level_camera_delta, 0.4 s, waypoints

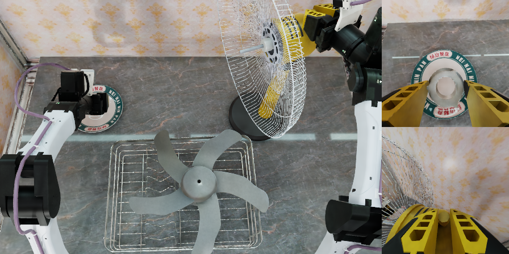R 270 571 563, -48 16 86, 88 0 48, 17. L -300 946 563, 1 78 63, 100 0 -1, 58. Camera 1029, 1 90 44, 100 -1 0

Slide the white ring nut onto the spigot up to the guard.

R500503501498500500483 L524476493507502485460
